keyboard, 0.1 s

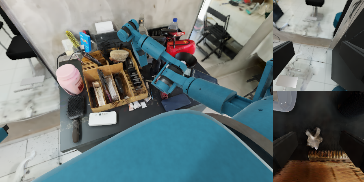R 51 614 661, 20 97 10, 34 3 -94, 68. L -636 607 199, -37 64 67, 87 -1 49, 72. Base. Head -30 54. Camera 649, 2 81 59, 100 -2 0

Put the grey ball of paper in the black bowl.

R> f1 w1 x1
